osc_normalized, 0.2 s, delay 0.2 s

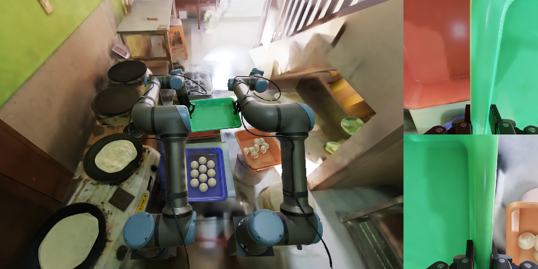R 762 -260 168, -21 32 -92, 12 -93 -35, 17. L 726 79 168, -38 -22 -90, 8 -98 20, 22. Camera -122 0 1053, 62 -1 -79, -2 -100 -1

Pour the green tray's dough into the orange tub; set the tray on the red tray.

[0.013, 0.067, -0.026, 0.001, 0.012, -0.001, 1.00, 0.014, 0.069, -0.029, 0.001, 0.009, -0.001, 1.00]
